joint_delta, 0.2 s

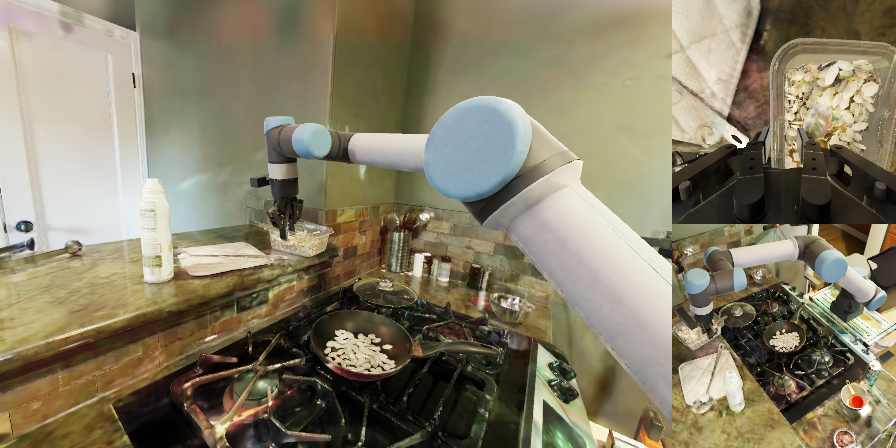R joints -189 -42 38 -89 -99 -19, 822 -29 239, 2 -16 -99, 17 -97 16, 29. Camera 258 483 414, 60 -78 -19, -78 -62 7

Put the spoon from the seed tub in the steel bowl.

R502498456545501502507
